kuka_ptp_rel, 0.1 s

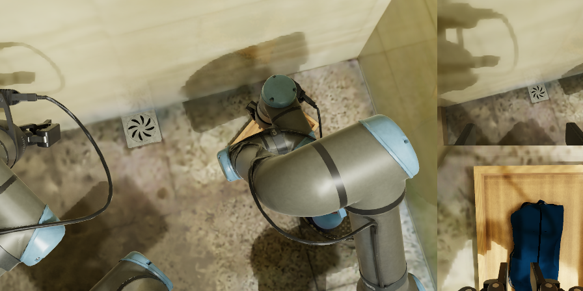R joints -65 -130 -118 -22 92 63, 523 -153 64, 0 0 -100, -63 -78 0, 26. L joints -45 -54 -110 -85 73 39, 375 317 619, 48 2 -88, 3 -100 -1, 88. Camera 83 -27 1684, 24 0 -97, 1 -100 0

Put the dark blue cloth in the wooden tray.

R: PTP_REL {A1 0.45, A2 3.00, A3 -1.31, A4 -1.94, A5 0.07, A6 0.45}
R: GRIP(42.7)
